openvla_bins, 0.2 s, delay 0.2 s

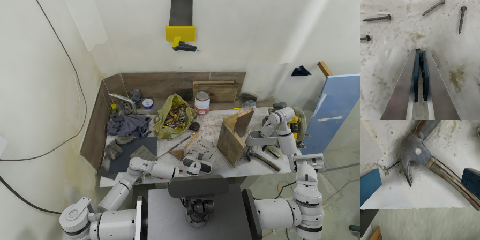R 456 179 1214, 1 58 81, 100 -5 2, 94. L 129 257 1260, 21 5 98, 94 27 -22, 3. Camera 1203, -2 -56 -83

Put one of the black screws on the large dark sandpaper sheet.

128 128 128 128 128 128 255 124 124 120 127 128 128 0
